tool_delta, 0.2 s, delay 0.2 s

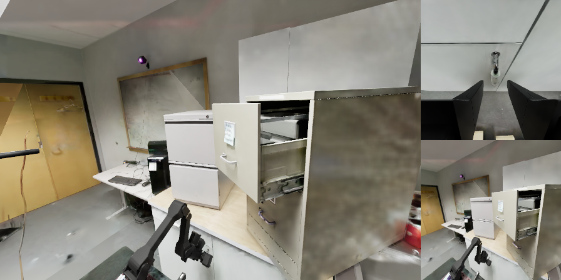R -98 941 868, 38 75 55, 82 1 -57, 34. Camera 759, -1 23 97, 100 5 0

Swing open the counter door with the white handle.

R500503543500501500484
